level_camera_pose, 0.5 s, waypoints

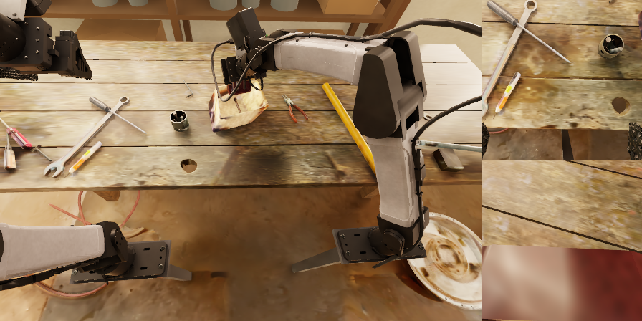R 6 435 587, -22 70 68, 95 0 30, 79. L -313 248 323, -1 89 46, 100 -1 5, 94. Camera 560, 2 86 51, 100 -3 0
R502609397478570568595500530079 L422562331499589546600499505094

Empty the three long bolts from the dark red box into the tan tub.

R502611398476541588597501526038
